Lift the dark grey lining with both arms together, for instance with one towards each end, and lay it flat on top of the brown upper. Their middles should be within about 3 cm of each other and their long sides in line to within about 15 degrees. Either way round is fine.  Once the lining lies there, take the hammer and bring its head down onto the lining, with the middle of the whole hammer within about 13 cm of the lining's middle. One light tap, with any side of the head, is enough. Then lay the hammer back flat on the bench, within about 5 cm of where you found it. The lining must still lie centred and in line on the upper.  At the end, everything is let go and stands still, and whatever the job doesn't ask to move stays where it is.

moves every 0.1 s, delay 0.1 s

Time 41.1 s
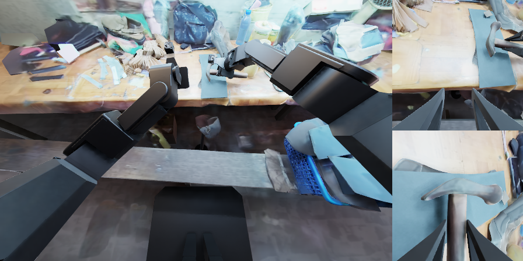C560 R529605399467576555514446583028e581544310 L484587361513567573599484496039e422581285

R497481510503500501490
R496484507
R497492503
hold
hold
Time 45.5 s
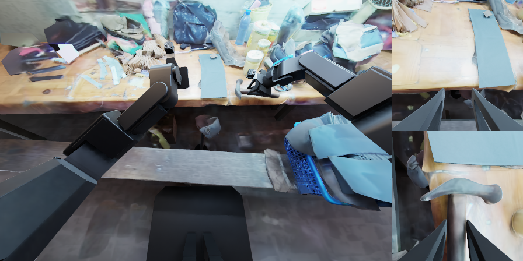C560 R565611370460585535516469594028e614548289 L484587361513567573599484496039e422581285

R510515495
R508513495
R507510495
R506507496
R506506496
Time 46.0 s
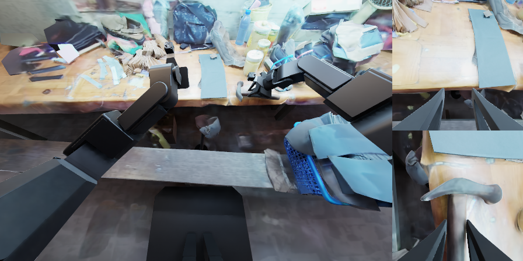C560 R567613370461586534516470594028e614549289 L484587361513567573599484496039e422581285

R506507495
R505506496
R503503498
R504501499
R503501499
R503501499
R503501499
R503501499
R503501499
R503500500
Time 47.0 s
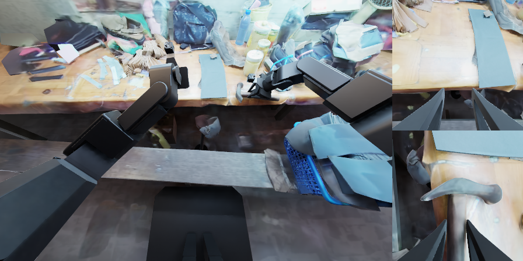C560 R567615369461586534516470594028e614549289 L484587361513567573599484496039e422581285

R502501500
hold
hold
R500500500500500500525
R500499500500500500525
R508478493500500500523
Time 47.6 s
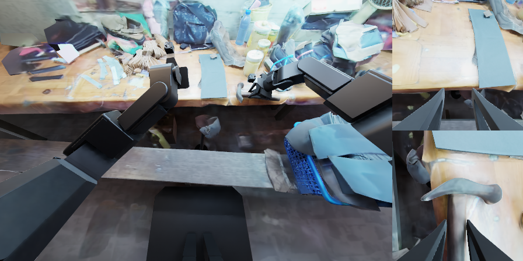C560 R567615369461586534516470594037e616548288 L484587361513567573599484496039e422581284

R515457485500500500506
R518439484503499501500
R513436486504498501500
R501460492503497501500
R494483497503497501500
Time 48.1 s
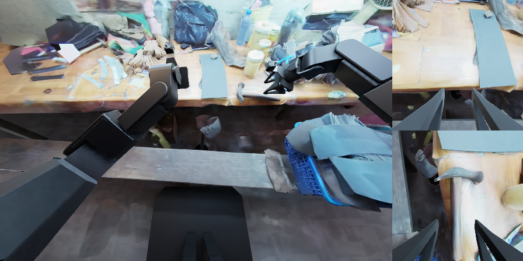C560 R578596362464587534519472594052e625542281 L484587361513567573599484496039e422581285

R490497498501497501500
R490498498500497501500
R491499498
R492500499
R492499499
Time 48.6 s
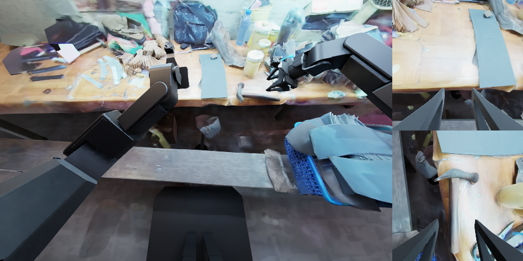C560 R578594362463586534518471594052e626540280 L484587361513567573599484496039e422581285

R494499500
R496500500
R497500500
R497500500
R497501500
R497501500
R497500500
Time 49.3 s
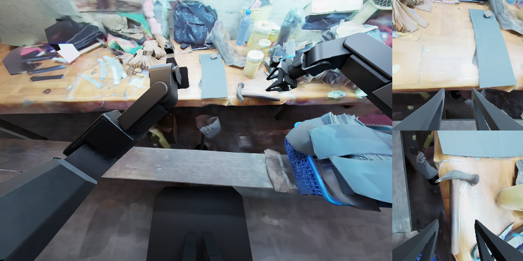C560 R577593362462586534518470594052e626540280 L484587361513567573599484496039e422581285

hold
hold
hold
hold
hold
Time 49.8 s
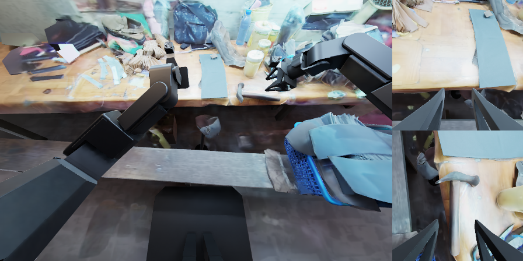C560 R577593362462586534517470594052e626540280 L484587361513567573599484496039e422581285

hold
hold
hold
hold
hold
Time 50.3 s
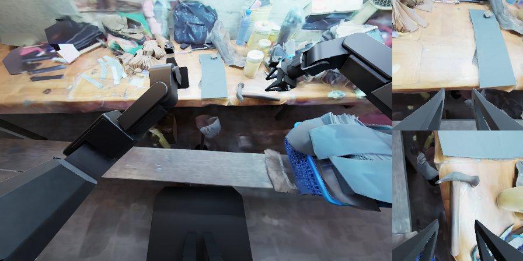C560 R576593362462586534517470594052e626540280 L484587361513567573599484496039e422581285

hold
hold
hold
hold
hold
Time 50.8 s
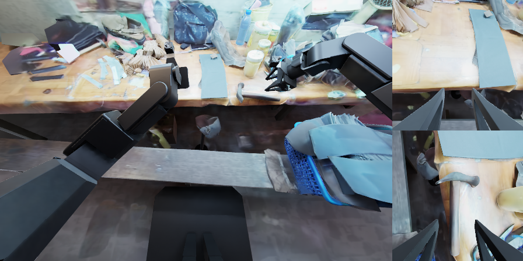C560 R576593362462586534517470594052e626540280 L484587361513567573599484496039e422581285

done
